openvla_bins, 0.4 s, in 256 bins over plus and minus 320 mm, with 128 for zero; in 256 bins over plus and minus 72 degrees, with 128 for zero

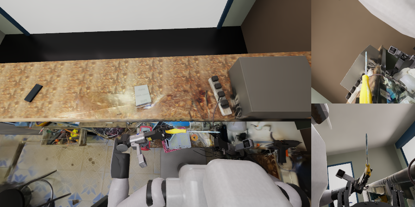R 291 191 706, -79 -40 -47, 10 -84 54, 70. L 81 136 683, 95 -28 -12, 30 77 56, 25. Camera 1074, -6 -35 -94

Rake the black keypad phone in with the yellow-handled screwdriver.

128 128 128 128 128 128 253 118 123 109 161 96 138 0
